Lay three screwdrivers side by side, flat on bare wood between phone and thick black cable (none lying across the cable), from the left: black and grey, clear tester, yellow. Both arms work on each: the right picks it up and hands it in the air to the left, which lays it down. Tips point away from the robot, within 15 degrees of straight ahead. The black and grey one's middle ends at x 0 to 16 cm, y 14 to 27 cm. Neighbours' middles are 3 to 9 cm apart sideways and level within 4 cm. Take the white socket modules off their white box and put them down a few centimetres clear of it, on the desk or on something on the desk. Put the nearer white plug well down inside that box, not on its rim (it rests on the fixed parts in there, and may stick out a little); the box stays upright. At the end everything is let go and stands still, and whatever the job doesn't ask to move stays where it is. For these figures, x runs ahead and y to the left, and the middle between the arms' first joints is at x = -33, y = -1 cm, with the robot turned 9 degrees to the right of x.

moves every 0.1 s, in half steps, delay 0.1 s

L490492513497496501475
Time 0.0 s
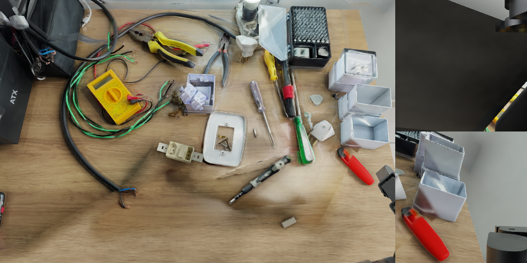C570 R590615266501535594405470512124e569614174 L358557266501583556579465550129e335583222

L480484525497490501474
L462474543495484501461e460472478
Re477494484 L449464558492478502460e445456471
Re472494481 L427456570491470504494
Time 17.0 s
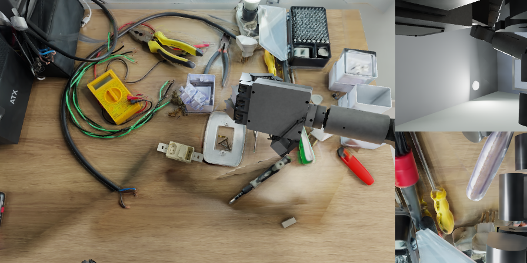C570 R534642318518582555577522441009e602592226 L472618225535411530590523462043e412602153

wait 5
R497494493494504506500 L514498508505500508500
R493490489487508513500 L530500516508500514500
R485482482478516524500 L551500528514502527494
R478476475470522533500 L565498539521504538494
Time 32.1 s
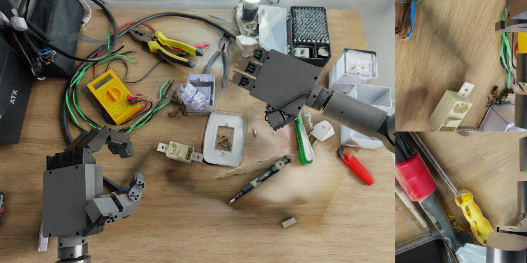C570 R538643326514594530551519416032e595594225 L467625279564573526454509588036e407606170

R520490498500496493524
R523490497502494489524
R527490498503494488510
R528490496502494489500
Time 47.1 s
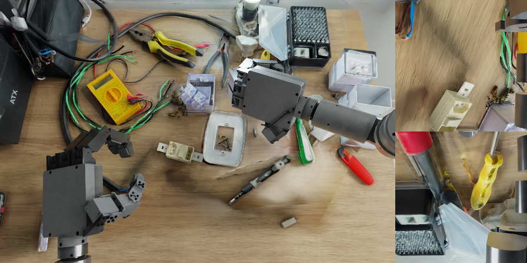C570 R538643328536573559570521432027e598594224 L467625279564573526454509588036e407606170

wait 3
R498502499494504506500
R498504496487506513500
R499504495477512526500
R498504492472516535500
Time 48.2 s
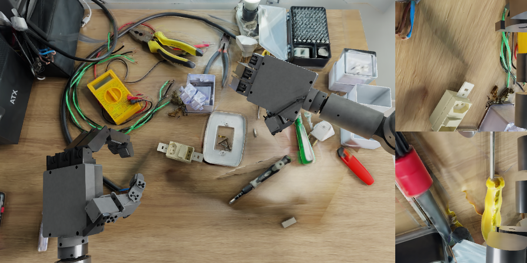C570 R537645327519592536555520419027e595594225 L467625279564573526454509588036e407606170

R498518499
hold
hold
hold
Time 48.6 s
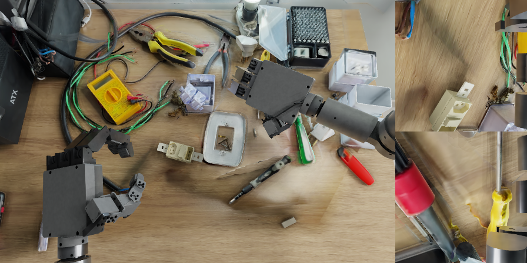C570 R537649326518592534554520418027e592594226 L467625279564573526454509588036e407606170

hold
R500508500499502502500
R501518498498502503500
R500520500498500503487
R498516503499500502487
R498508503500500500496
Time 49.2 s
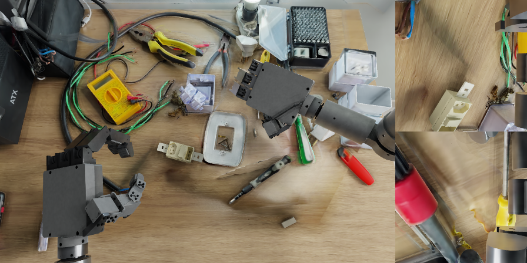C570 R537652327517593534553520418012e590593227 L467625279564573526454509588036e407606170

R496506502500500500494
R499504502500500500496
hold
R500500488
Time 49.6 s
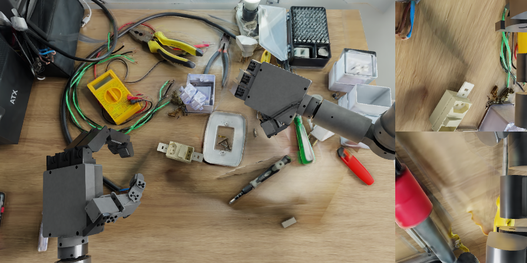C570 R537653327517592534553521418000e589592228 L467625279564573526454509588036e407606170

R500500477
R502504480
R502504480
R501502475
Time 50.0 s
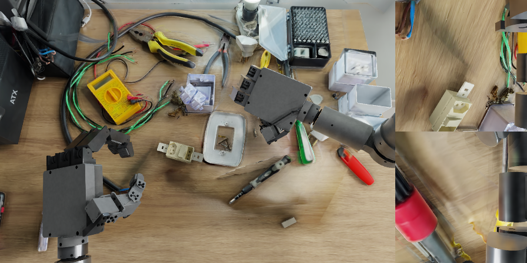C570 R536653323516593534553521418000e591596223 L467625279564573526454509588036e407606170

R503502476
R501502475
R502500473
R503502476
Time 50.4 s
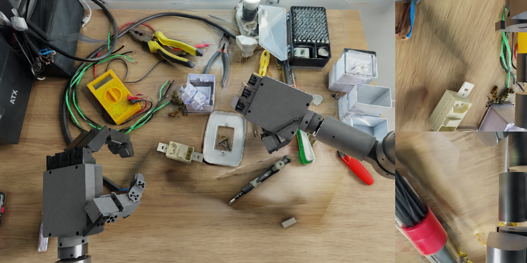C570 R536653318516593534553521418000e595600217 L467625279564573526454509588036e407606170

R503502476
R502502473
R501502482
R501496494500500500518
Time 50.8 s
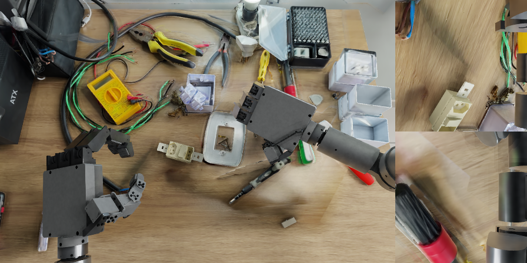C570 R537653313516593534553521418000e598602212 L467625279564573526454509588036e407606170

R502492497500500500518
R504482498500500500517
R504476500500500500509
R503482502
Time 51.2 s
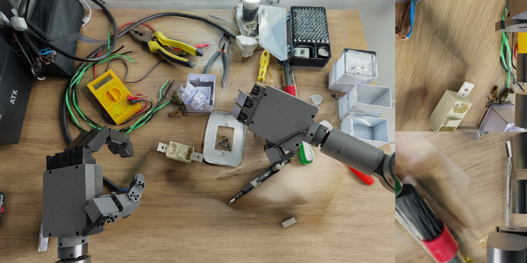C570 R537650312516593533553520418021e600602211 L467625279564573526454509588036e407606170

R502484508503496495506
R503480514507494492506
R503482514507496492500
R501492517508494491500
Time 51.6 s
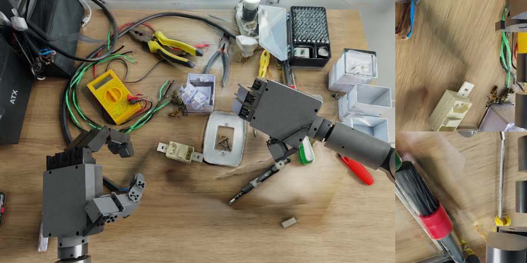C570 R538646314518591536556521420028e602601213 L467625279564573526454509588036e407606170

R500496519508492491500
R499496518505492491500
R500498516508492491500
R501498514507494492500
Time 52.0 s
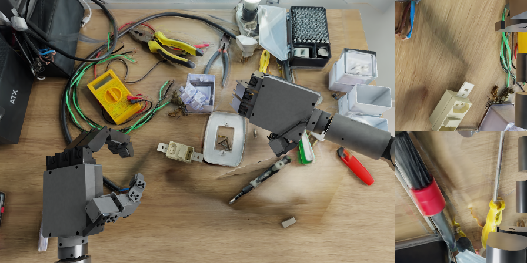C570 R538645318523587543562521424028e602598217 L467625279564573526454509588036e407606170

R500498512504496493500
R500496512506496494500
R500498512506494494500
R499500509503496495500
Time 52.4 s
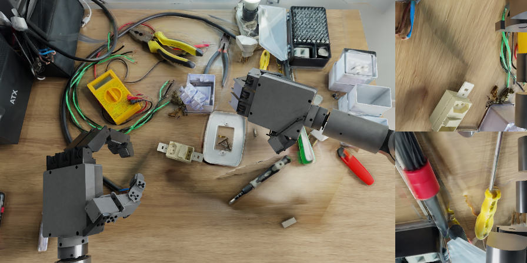C570 R538645320525584548566521428028e601597220 L467625279564573526454509588036e407606170

R499498509502496497500
R499498509504496498500
R500498507504498498500
R500498507502498497500
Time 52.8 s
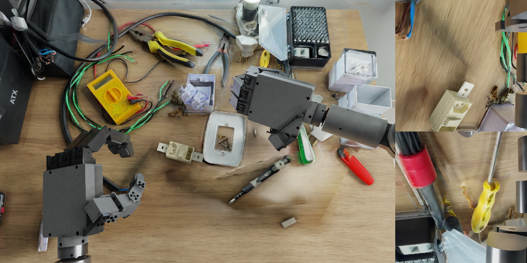C570 R538644322526582551569521430028e600595222 L467625279564573526454509588036e407606170

R499498506502498497500
R500500504502498497500
R500500504
R500498504502498497500
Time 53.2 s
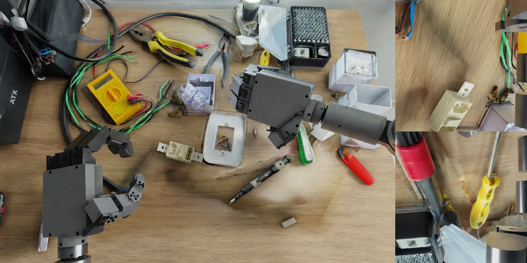C570 R538644324527581552570521432028e599594223 L467625279564573526454509588036e407606170

R500498504
R501500505503498499500
R501500505504498498500
hold
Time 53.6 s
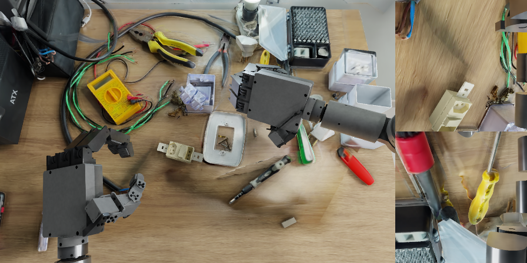C570 R538644325528579555572521433028e599594225 L467625279564573526454509588036e407606170

R500500504501498498500
R500500504502496497500
R500498504
R500498504501498498500
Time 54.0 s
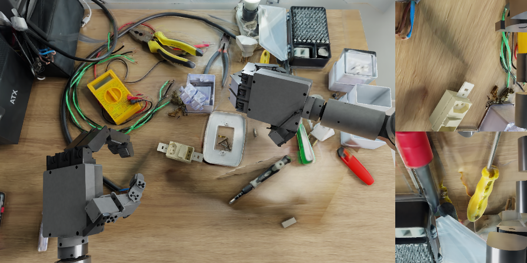C570 R538644325529578556573520435028e598593226 L467625279564573526454509588036e407606170

hold
hold
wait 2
R499500509504508498500
R500500516506516494500
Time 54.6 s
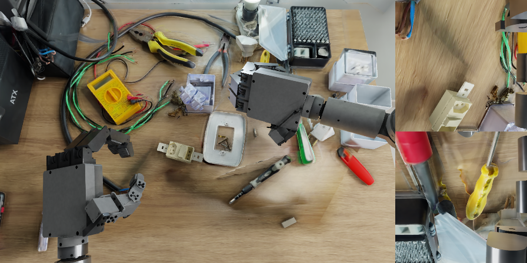C570 R538643327530577557573520435028e598593226 L467625279564573526454509588036e407606170

R500498528510524492500
R499500537513532489500
R499502537512528491500
R500504535510520492500
